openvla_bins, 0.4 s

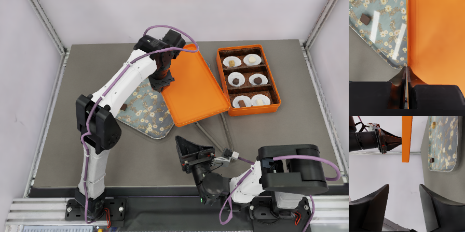R 20 86 839, -26 -83 49, 5 49 87, 59. L -52 -98 937, -14 12 98, 93 -32 17, 2. Camera 951, -4 -49 -87

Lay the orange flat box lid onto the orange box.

123 110 139 129 124 129 160 128 127 128 128 129 128 0
